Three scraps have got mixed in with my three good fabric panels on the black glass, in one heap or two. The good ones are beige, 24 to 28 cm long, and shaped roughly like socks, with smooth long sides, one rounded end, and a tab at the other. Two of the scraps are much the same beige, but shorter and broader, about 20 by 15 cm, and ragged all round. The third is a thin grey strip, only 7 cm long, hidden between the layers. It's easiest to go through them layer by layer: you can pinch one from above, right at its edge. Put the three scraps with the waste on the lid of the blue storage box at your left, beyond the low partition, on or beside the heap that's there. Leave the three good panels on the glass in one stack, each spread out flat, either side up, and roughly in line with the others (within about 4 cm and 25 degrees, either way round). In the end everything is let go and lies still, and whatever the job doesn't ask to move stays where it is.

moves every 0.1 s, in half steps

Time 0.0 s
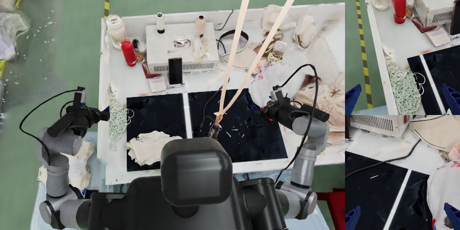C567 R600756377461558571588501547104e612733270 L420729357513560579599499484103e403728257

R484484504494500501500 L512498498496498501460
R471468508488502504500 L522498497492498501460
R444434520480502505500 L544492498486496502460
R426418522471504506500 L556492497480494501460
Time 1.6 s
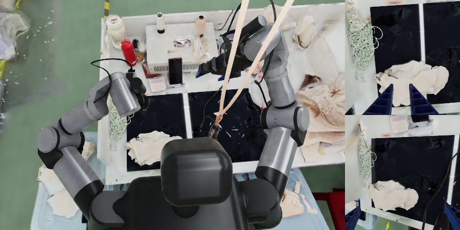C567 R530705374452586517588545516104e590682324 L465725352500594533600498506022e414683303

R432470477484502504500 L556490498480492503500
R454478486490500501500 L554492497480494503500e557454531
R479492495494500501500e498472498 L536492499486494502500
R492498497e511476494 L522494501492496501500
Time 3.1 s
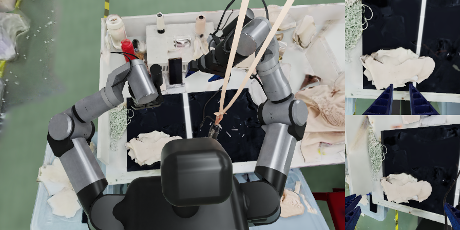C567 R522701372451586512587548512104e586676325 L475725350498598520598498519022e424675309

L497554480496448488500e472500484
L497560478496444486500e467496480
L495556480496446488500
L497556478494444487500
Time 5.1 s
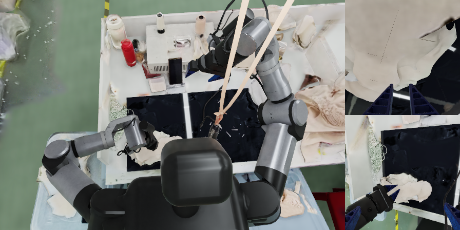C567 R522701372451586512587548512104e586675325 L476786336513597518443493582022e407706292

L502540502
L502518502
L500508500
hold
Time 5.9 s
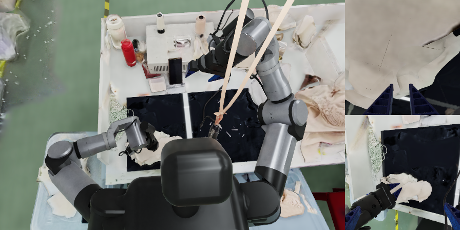C567 R522701372451586512587548512104e586675325 L476790336513598517443493582022e408708292

hold
hold
hold
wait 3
L502502498
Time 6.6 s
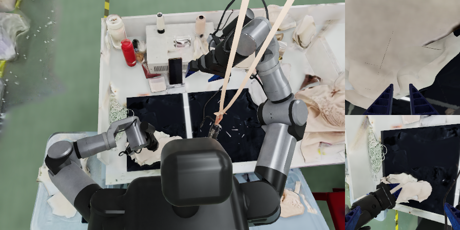C567 R522701372451586512587548512104e586675325 L476790336513598517443493582022e408709292

L503506496
L505508493
L503508494
L504508497
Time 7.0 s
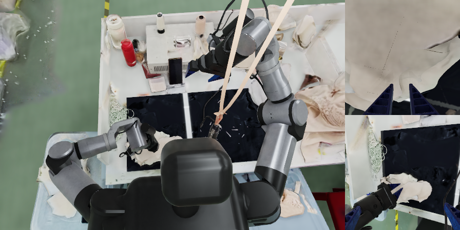C567 R522701372451586512587548512104e586675325 L477792336513598517443493582022e408710291

L504508499
L502508500
L500510500
L502512502
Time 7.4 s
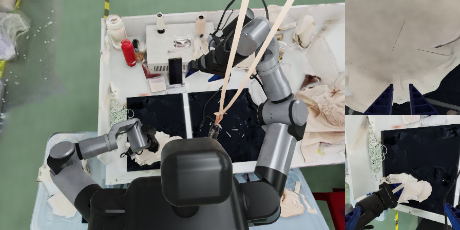C567 R522701372451586512587548512104e586675325 L477793336514597518443493582022e409710291

L500500500
L500500500
hold
hold
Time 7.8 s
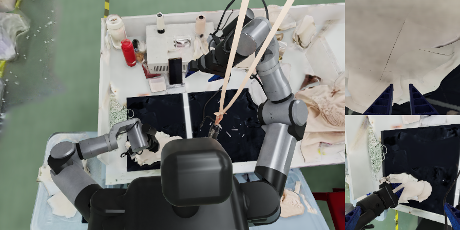C567 R522701372451586512587548512104e586675325 L477794336514597518443493582022e409711292

L500496500
L500492500
L500494500500500500478
L500496500500500500478
L498496500500500500490
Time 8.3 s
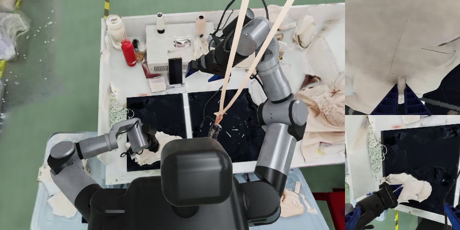C567 R522701372451586512587548512104e586675325 L477793336514598517443493582009e409710292

L498496500500500500492
L500496500502500500492
L500498502500500500492
L500490500
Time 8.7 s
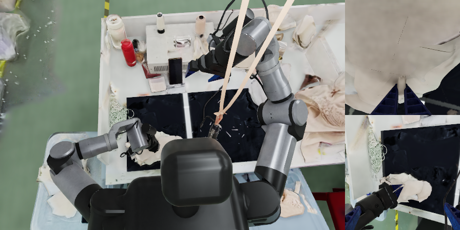C567 R522701372451586512587548512104e586675325 L477793336514598517443493582009e409710292

L500478502
L502472502
L502474502
L500486500
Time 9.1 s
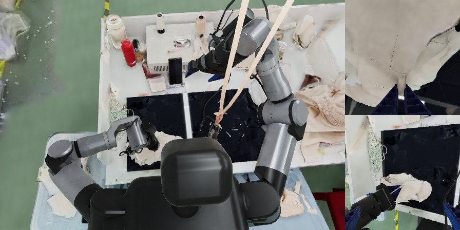C567 R522701372451586512587548512104e586675325 L477788336513598517443493582009e408708292

L500494500
hold
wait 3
L500496512498502498492
L499494524496504497492
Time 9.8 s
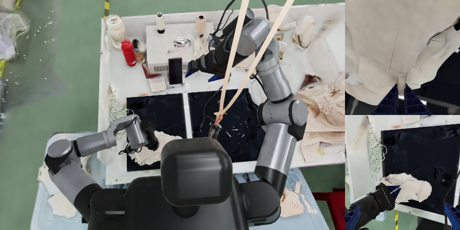C567 R522701372451586512587548512104e586675325 L477787337514598515444495583009e409707293

L497496553496510497492
L499500569496516497492
L495506581500514498492
L495514581500512498492
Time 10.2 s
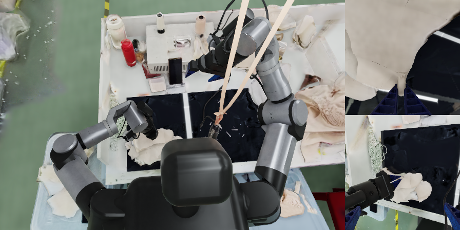C567 R522701372451586512587548512104e586675325 L477788350518598511455498589009e414707298

L494516577500510500492
L495516579502508500492
L495518571506506501492e545520522
L493520568509504505492e543520516
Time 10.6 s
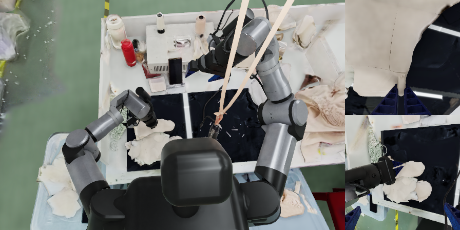C567 R522701372451586512587548512104e586675325 L476791364518598512461496592009e422709303

L495526551513502506492
L494526547519498508492
L498522529515500506492
L500518516509500505492
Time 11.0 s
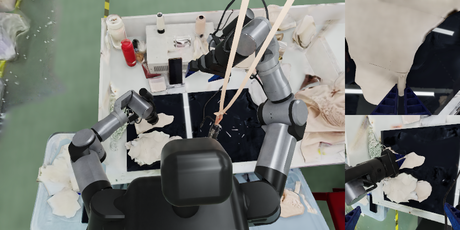C567 R522701372451586512587548512104e586675325 L476795373514596523462484591009e426711304

L499510508
L498506502
L498504500
L498504500
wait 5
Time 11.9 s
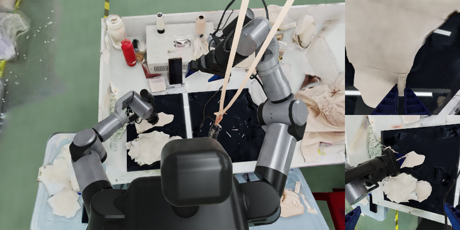C567 R522701372451586512587548512104e586675325 L475796373513596524462483591009e427712304

hold
L500500500500500500530
L500500500500500500530
L500500500500500500523
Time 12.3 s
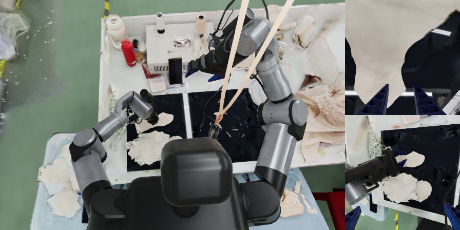C567 R522701372451586512587548512104e586675325 L475796373513596524462483591033e427712304

L500500500500500500505
hold
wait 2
L497478492500504500500
L496454484500508500500
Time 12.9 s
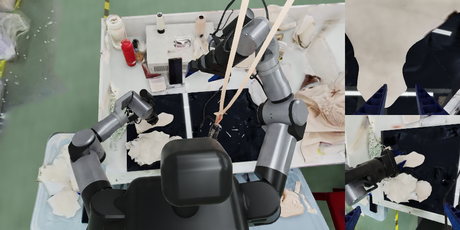C567 R522701372451586512587548512104e586675325 L475794372513596523463483591038e424710304

L489430461501528504500
L484418440499546508500
L476442429499558510484
L480470426499564510484
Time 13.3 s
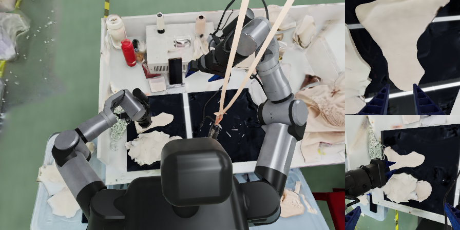C567 R522701372451586512587548512104e586675325 L470782360514597518498482598027e414703300

L477490422497566510490
L475494423495566511500e470496474
L474496427496564513500e474498475
L479494430497562510500
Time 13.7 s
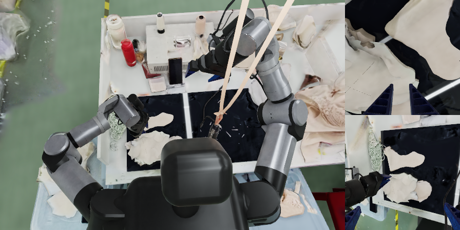C567 R522701372451586512587548512104e586675325 L465781345513599510546486588022e408701295

L479494432497564510500
L476496429498564512500
L476496427498564512500
L476496425497566510500
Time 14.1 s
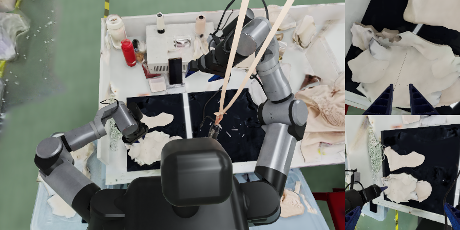C567 R522701372451586512587548512104e586675325 L460780331507600504582492557022e404698292

L473502423497564510500
L473508419496564513500
L477532432497546510500e487518478
L483552448499526504500e491532475
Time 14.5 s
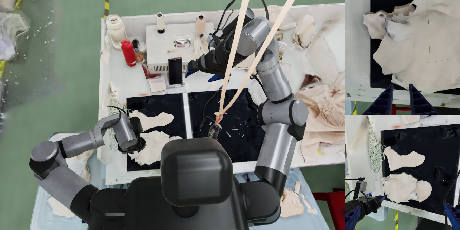C567 R522701372451586512587548512104e586675325 L455784318501600501597499522022e401698288

L491548465498512500500
L497536480
L501518494
L499506496
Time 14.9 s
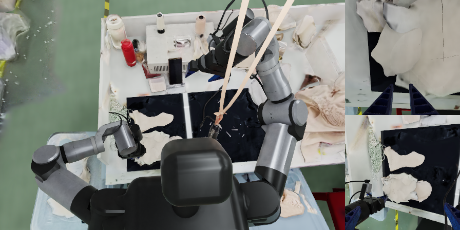C567 R522701372451586512587548512104e586675325 L454791314501600500598499519022e400701286

hold
hold
L498504498
L497506496
L497510494
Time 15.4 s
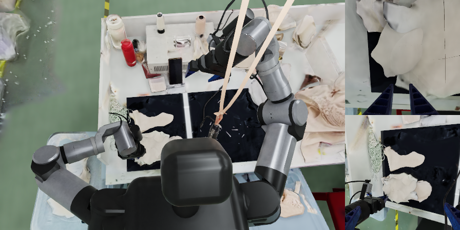C567 R522701372451586512587548512104e586675325 L454792314501600500598499519022e400701285

L499506496
L500506498
L500508500
L500510498
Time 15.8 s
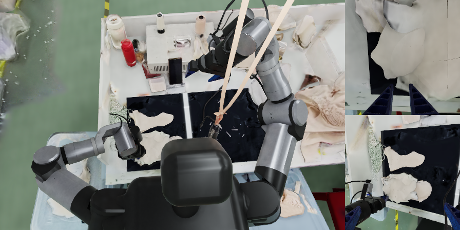C567 R522701372451586512587548512104e586675325 L454793314501600501598499519022e400702285

L500510498
L500512500
L500510500
L502510500
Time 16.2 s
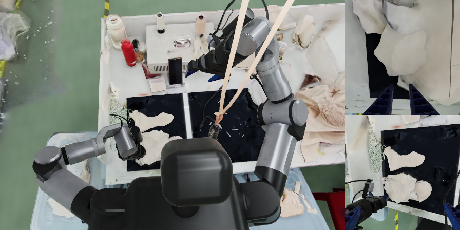C567 R522701372451586512587548512104e586675325 L454795314501600500598499519022e400703285

L502512500
L500500500
L500500500
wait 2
L500496500
L500492500
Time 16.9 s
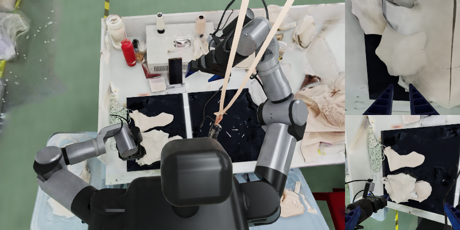C567 R522701372451586512587548512104e586675325 L454796314501600500598499519022e401704285

L502492500500500500479
L502494502500500500479
L500496502500500500489
L500498502500500500491
